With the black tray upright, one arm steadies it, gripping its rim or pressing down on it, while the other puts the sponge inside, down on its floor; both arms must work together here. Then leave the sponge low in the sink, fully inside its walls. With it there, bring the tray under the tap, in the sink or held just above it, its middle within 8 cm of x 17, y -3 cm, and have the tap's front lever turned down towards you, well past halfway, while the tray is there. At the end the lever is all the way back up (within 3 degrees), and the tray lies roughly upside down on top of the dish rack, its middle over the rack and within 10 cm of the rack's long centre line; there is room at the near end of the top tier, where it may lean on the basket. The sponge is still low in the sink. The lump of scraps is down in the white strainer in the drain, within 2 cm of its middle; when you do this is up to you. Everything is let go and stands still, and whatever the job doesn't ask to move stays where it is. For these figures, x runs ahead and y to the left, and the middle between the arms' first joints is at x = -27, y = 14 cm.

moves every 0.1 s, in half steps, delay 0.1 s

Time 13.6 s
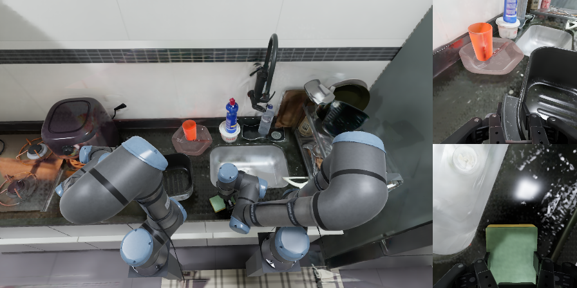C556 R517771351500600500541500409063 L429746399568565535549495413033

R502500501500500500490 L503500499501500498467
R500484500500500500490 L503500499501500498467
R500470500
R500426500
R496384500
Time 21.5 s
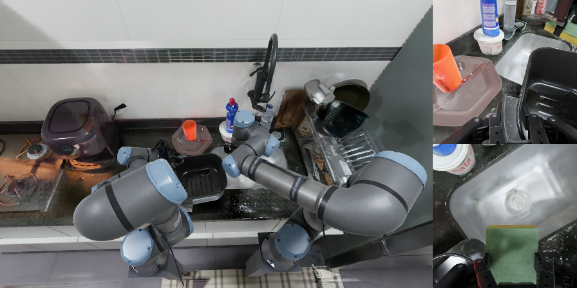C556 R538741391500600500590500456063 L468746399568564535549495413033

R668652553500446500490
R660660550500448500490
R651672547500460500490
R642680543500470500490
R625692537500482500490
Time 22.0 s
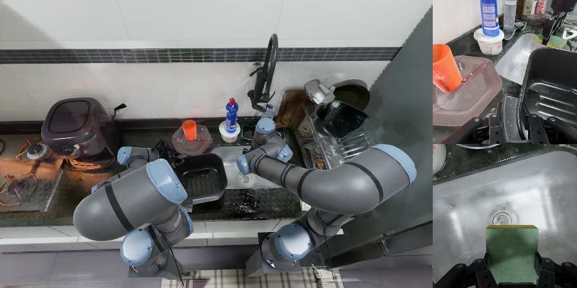C556 R561765400500600500598500481063 L468746399568564535549495413033

R611702532500490500490
R588706525
R571708519
R550678511
R535648506
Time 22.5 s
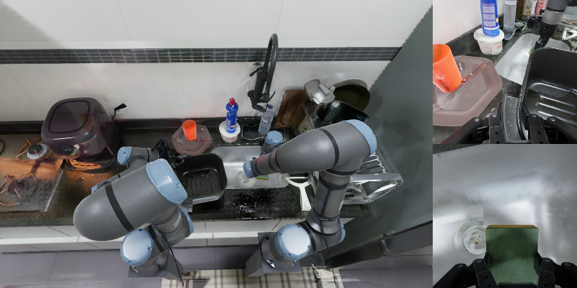C556 R575795404500600500599500486063 L468746399568564535549495413033

R522608504
R514578503
R508550502
R506530501
R504516502500500500522
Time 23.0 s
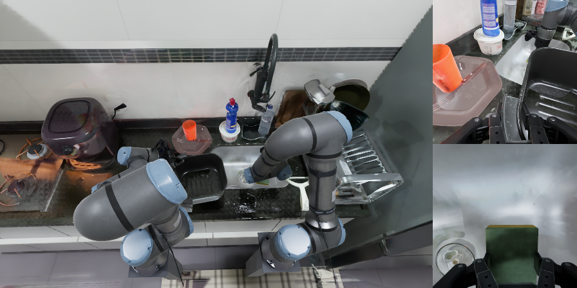C556 R578808405500600500599500486063 L468746399568564535549495413033

R502508501500500500521
R501506503500500500521
R501504503500500500521
R501502503500500500511
hold
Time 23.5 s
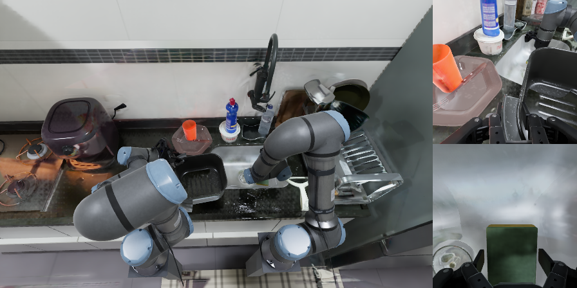C556 R578809405500600500599500486084 L468746399568564535549495413033

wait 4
R499480497
R499462497
R498408499
R497360501
R495314502502500501492
R495284502502500501492
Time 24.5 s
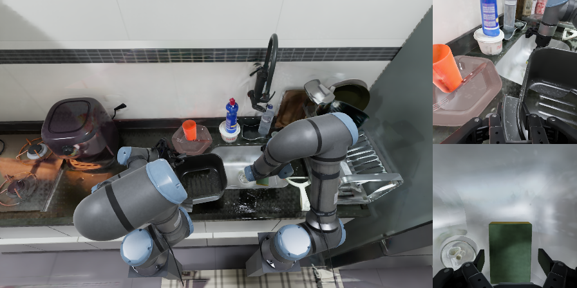C556 R578798405500600499599500486084 L468746399568564535549495413033

R492268507509516509479 L504492497
R489258513517532515479 L505482498
R488266516530562526477 L532476502
R488278521541584535478 L559470507
R488290525548602543483 L601472516500496500490
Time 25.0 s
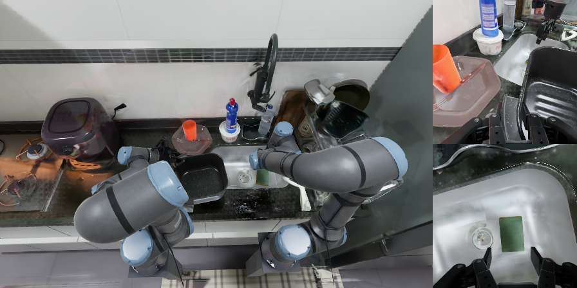C556 R577761407492599511593511465059 L471744399568564535549495413033

R487302527552612548484 L635478524500494500490
R486308533555618551492 L660484536500490500490
R487310536557620552493 L677490547500488500490
R485312544559620553500 L681492562501486498490
R486312551560620554500 L683492576501484498490
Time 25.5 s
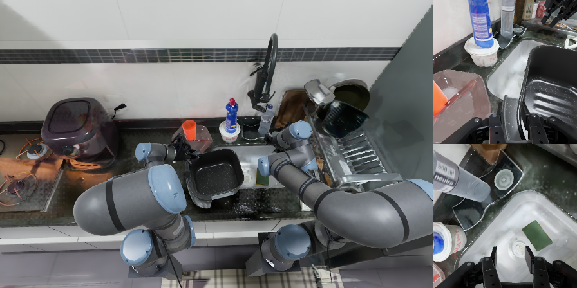C556 R575735412486590542557542429047 L491742404566565537553495415033

R483306572554608549500 L669494578501486498490
R480302590548594543500 L655494578501488498490
R478314618533566532500 L622496564501492498490
R475326642523542522500 L595496551
R478366632514524513500 L561496534
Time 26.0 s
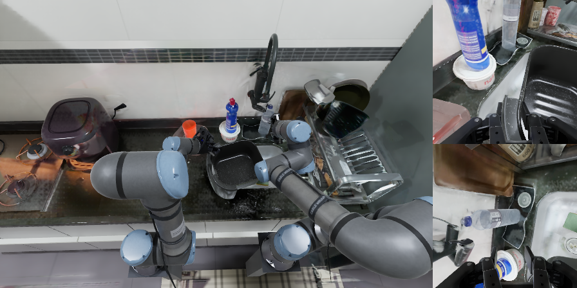C556 R573707426496574567508567427047 L513742414564565541558495419033

R481404616505512507500 L536496522
R490442580503506504500 L519496511
R493466550 L510496507
R496484527 L505496504
R498492513 L503496504
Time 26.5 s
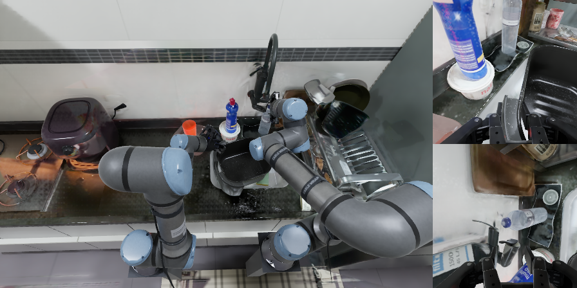C556 R571695439497572569502569428047 L518742417564565542558495419033

R499496506
hold
hold
hold
hold
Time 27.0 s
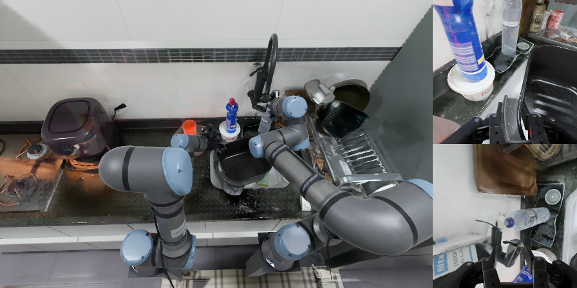C556 R570695440497572569502569428047 L518741417564564542558495419033

hold
R502512510
R504524520
R506542538
R508558553
R508562557
R507560555
R503542530
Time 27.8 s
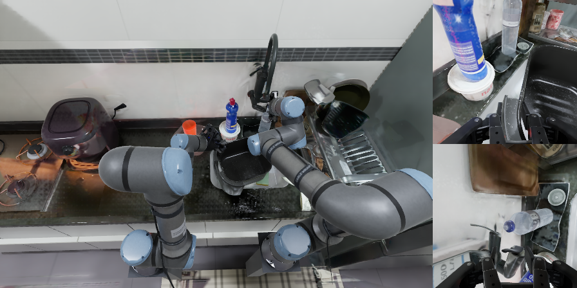C556 R571702447497572569502569428047 L518741417564564542558495419033

R500526504
R498512486
R495504473
R494500468
R493492463
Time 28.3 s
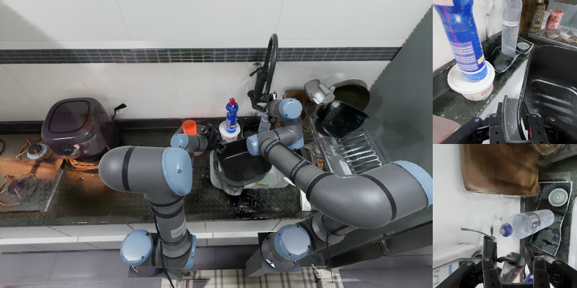C556 R571705447497572569502569428047 L518741417564564542558495419033

R493498463
R494500462
R493506463
R493510465
R494514468
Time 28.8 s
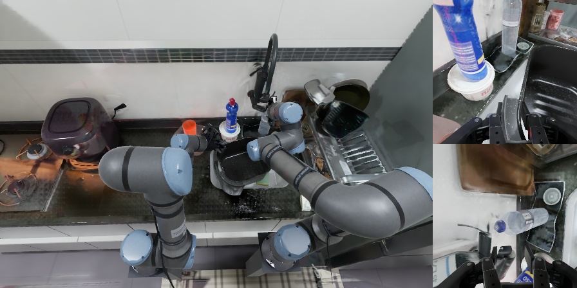C556 R570706441497572569502569428047 L518741417564564542558495419033

R494518472
R497516479
R498512486
R498508490
R499504493
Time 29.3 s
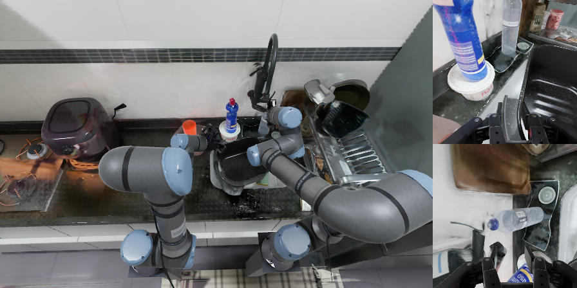C556 R570707439497572570502570428047 L518741417564564542558495419033

R500502496
R500502496
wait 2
R496494505
R492488512
R492482525
R494478539
R499482544
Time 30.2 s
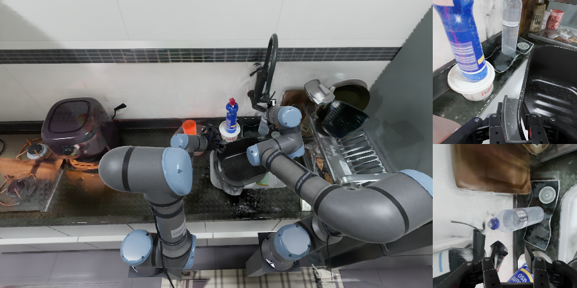C556 R569706441497572569502569428047 L518741417564564542558495419033

R502484546
R503486535
R502488523
R501486512
R502482505
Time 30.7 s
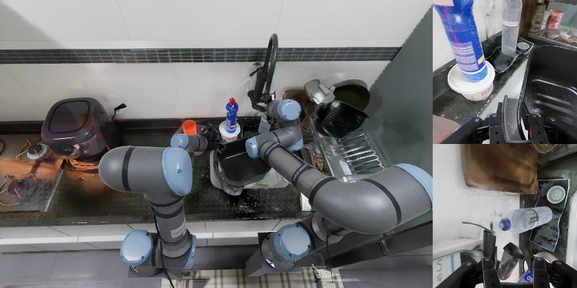C556 R569704446497572569502569428047 L518741417564564542558495419033

R501480503
R500476504
R501470507
R502466510
R502468510
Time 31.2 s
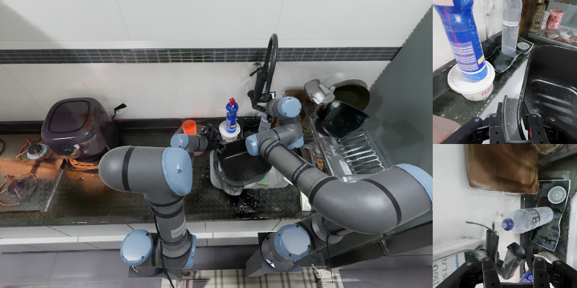C556 R569702446497573569503569427047 L518741417564564542558495419033

R503470513
R504468515
R500500500500500500500
R500500500
hold
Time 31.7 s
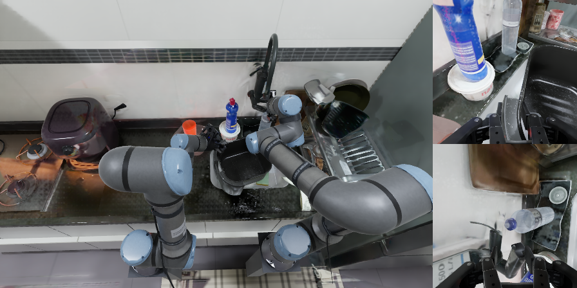C556 R569701447497573568503568427047 L518741417564564542558495419033

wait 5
R500496500
R501494498
R500488500
R502484501
R502480505
R503476508
R503474513
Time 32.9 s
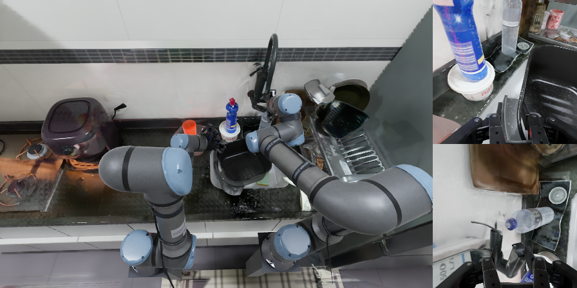C556 R569700447497573568503568427047 L518741417564564542558495419033

R504474515
R502480514
R502484514
R502492510
R501496507
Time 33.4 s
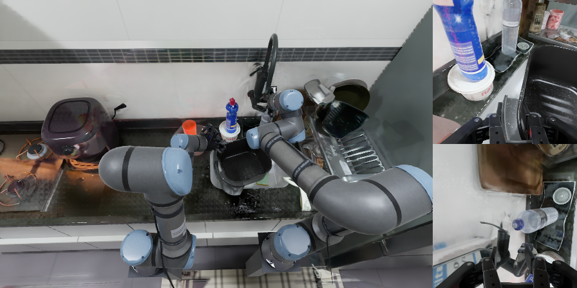C556 R570697449497573568503569427047 L518741417564564542558495419033

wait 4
R501500503
hold
hold
R501500503
R500500504
R500500504
R500500504
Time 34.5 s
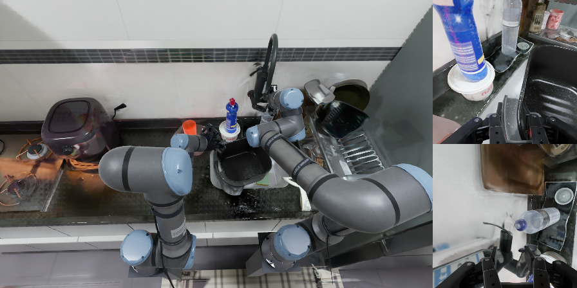C556 R570696450497573569503569427047 L518741417564564542558495419033

hold
R501500503
R501500503
R501500503
R501500503
R500500504
hold
R500500504
R500500500
hold
R501500498
R500500496
R501498494
R501498494
R500498491
R500496491
R499496493
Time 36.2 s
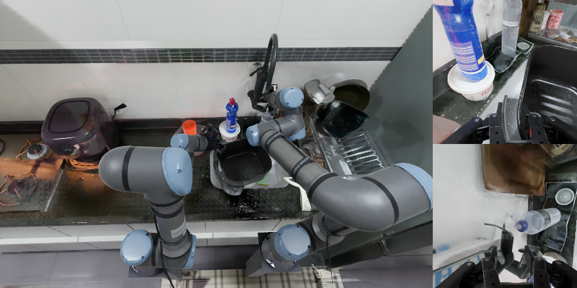C556 R570696451497573568503568427047 L518741417564564542558495419033

R498496495
R498496495
R500498496
R500498496
hold
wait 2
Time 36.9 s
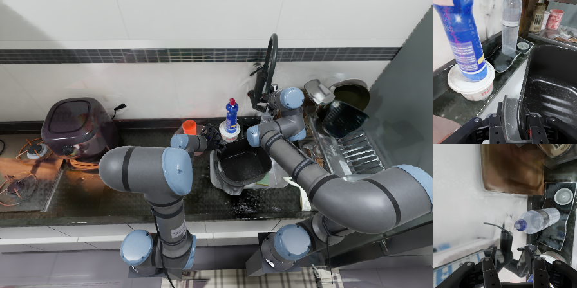C556 R570696450497573568503568427047 L518741417564564542558495419033

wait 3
R498494486
R497490470
R498474423 L505504498497500496490
R497460383 L512506495494500495490
R506446343 L529512487485500486490
R515436316 L545518480475502479490
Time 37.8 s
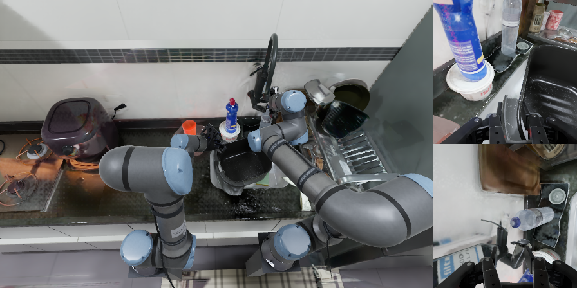C556 R570692440497573569503569427047 L519742417565564541558492419033

R527432299 L569524469460502469490
R538428291 L586528460448502461490
R555424293 L603528444433502451490
R569420296497500501500 L613528433422502446490
R588416307 L616520419412502443490
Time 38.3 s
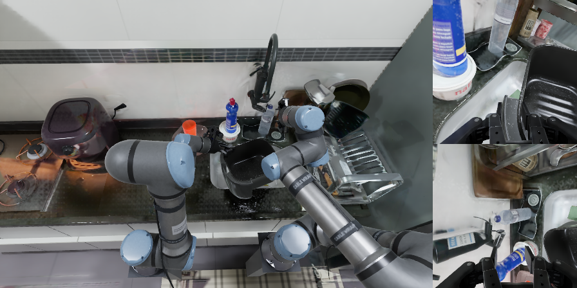C556 R576679407497573568503568427047 L533746410579557522552457426033

R604412315494500499500 L615512411407502443490
R621406330494500499500 L611498401402502445490
R635400339494500499500 L605486395399504446490
R646396351 L600468387399506448490
R654394359494500499500 L597454380398508450490
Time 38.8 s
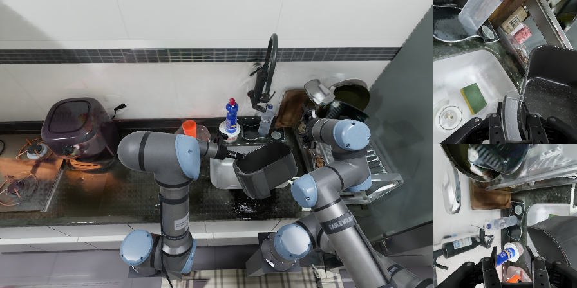C556 R592666384497575566503566425047 L548746396592539499534418455033

R659392366 L594434372397512452490
R660390369496502500500 L590420366399516452490
R662392374 L589404359398524454490
R663392377496502500500 L587392354399530455490
R665390378 L586378353400536458490
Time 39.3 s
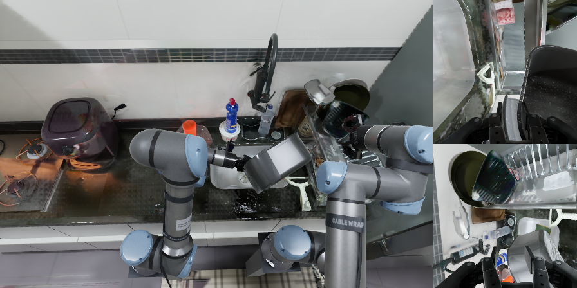C556 R617650364498577564503564423047 L562735376597508478509400503033

R667390377496500500500 L584368352402542459490
R663394382 L581362353405550462490
R659398384 L578358355406554465490
R632416404 L574360363409560468490
R605434422 L573362369411566472490
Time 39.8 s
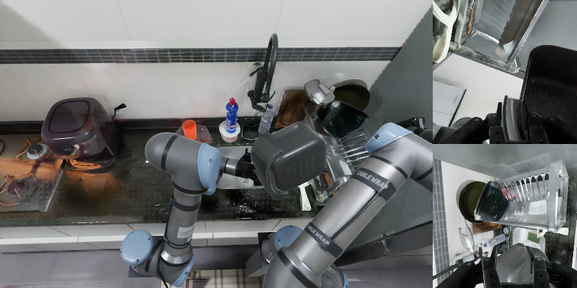C556 R641634346498578562503562422047 L575715354588472461496414551033

R569458449 L573370382413570477490
R544476470 L574378394415574483490
R525488486 L579390412419578489490
R514494494 L583400427420580494490
R508498497 L594416453423582502490
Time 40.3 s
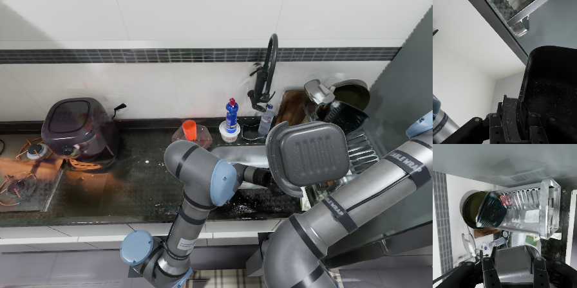C556 R649629340498578562503562422047 L586696338566444451514445582032

R505500498 L604428473424584510490
L617448506426582519490
L626464533430580526490
L624480556436572531490
L619494570442564532490
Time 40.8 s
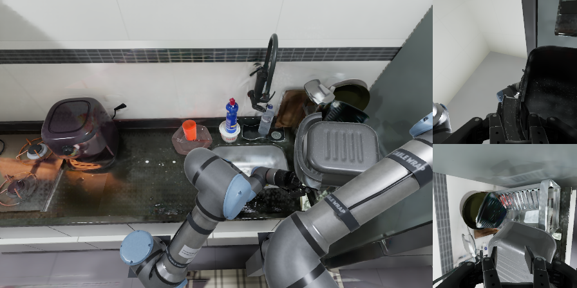C556 R649629339498578562503562422047 L603687337550429451553481583032

L602502570453552528490
L585506566463542526490
L565506554472532520490
L550506544479524516490
L532504529486516511490
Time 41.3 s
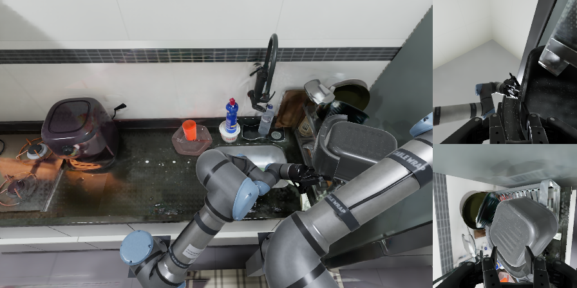C556 R649629339498578562503562422047 L617688348549425456573508568032

L521502517493508505490
L512502508496504503490
L505500503
hold
hold
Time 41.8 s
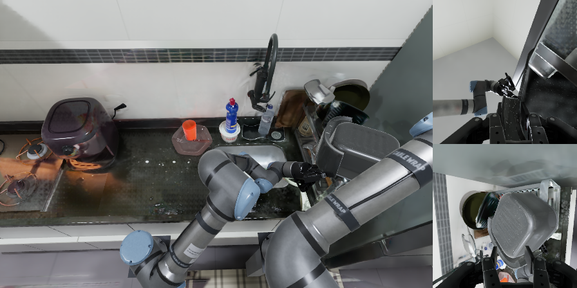C556 R649629340498578562503562422047 L619688349550425456575511566032

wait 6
L499502502
L501504503
L501504503
L501506503
L501506503
L500506504
L502506505
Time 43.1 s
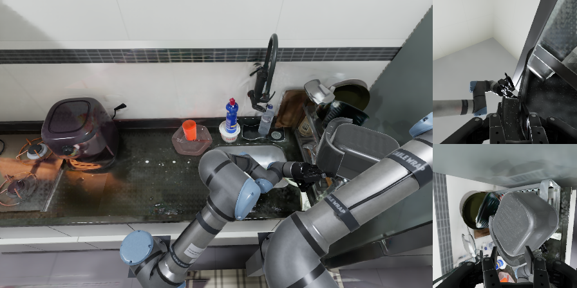C556 R649629339498578562503562422047 L619689350549425456575511566032

L502506505
L502506505
L502508505
L502508505
L502508505
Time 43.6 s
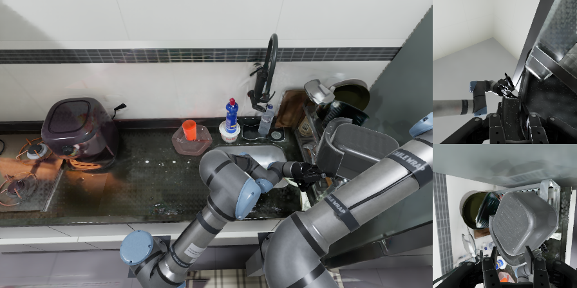C556 R649629339498578562503562422047 L619689350549425456575511566032

L500508504
L500508504
L500508504
L501508503
L501510503
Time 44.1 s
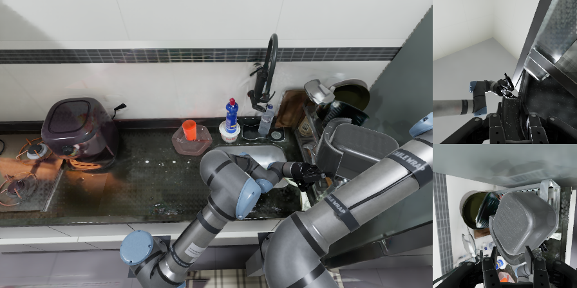C556 R649629339498578562503562422047 L619690350549425456575511566032

L501508503
L501508503
L501508503
L501510503
L501512503
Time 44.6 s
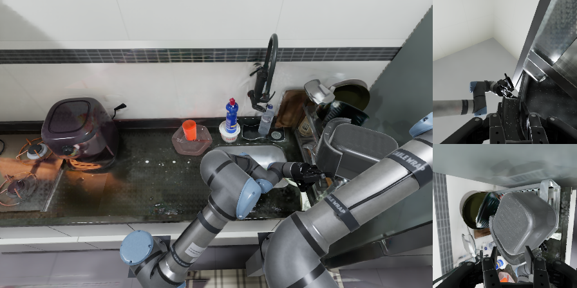C556 R649629339498578562503562422047 L619691350549425456575510566032

L501510503
L501510503
L501510503
L501510503
L501512503
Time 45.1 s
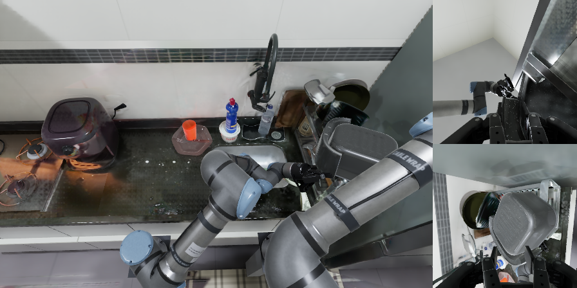C556 R649629339498578562503562422047 L619692350549425456575510566032

L501510503
L501510503
L501510503
L501510503
L501512503
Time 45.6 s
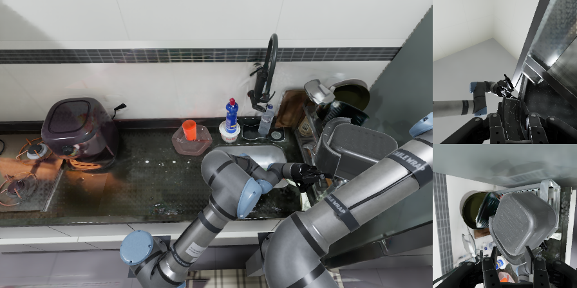C556 R649629339498578562503562422047 L620693350549425456575510566031

L501510503
L501510503
L500500500
hold
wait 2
L500500500500500500519
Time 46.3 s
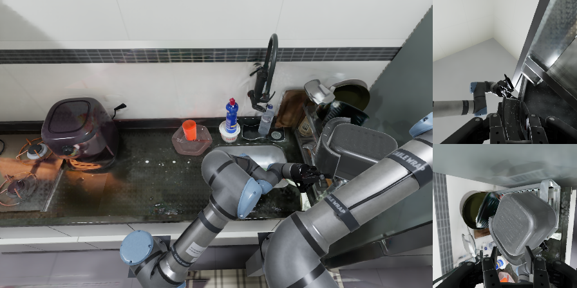C556 R649629339498578562503562422047 L619693350549425456575510566031

L500502500500500500519
L498502499501500498519
L496504498501500498519
L496504498501500498518
L498504499
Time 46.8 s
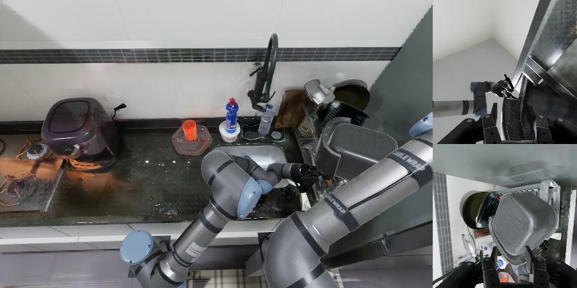C556 R649629339498578562503562422047 L619693350549425456575510566050

L500506500
L500504500
L500504500
hold
hold
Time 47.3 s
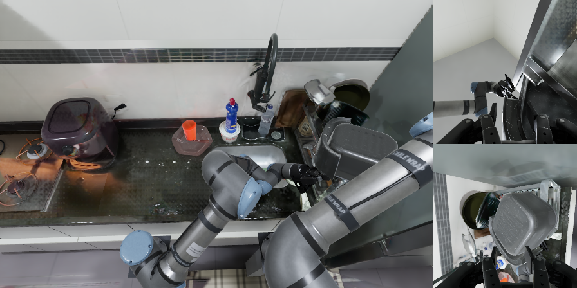C556 R649629339498578562503562422047 L619694350549425456575510566050

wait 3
L495508502
L490518506
L484532510505500504500
L477542515509502509500
L471558519518502518500
L465570521527504527500
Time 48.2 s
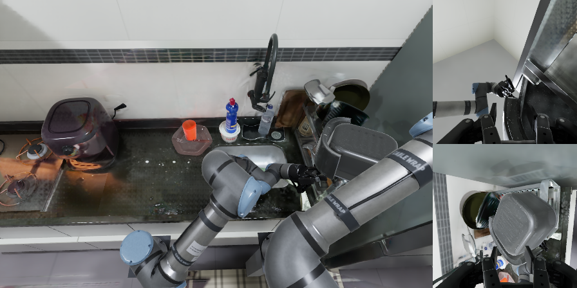C556 R649629339498578562503562422047 L617697351550427454575509566050

L447570523532504529500
L430566526534504530500
L410550525526502524500
L395532524517500515500
L398516521509500509500
